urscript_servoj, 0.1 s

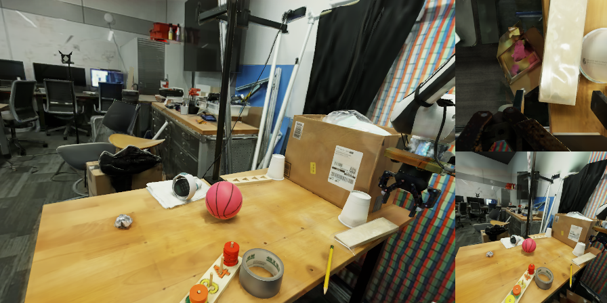R joints -20 6 -28 -131 14 130 34, 349 -354 102, 3 17 -98, 100 -6 2, 70. Camera 131 433 418, 80 -53 -30, -52 -85 10
servoj([-0.3567, 0.1114, -0.4930, -2.2815, 0.2467, 2.2630, 0.6021])
rq_move(40)

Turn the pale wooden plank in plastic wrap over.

servoj([-0.3631, 0.1640, -0.4949, -2.2367, 0.2744, 2.2617, 0.6385])
rq_move(41)
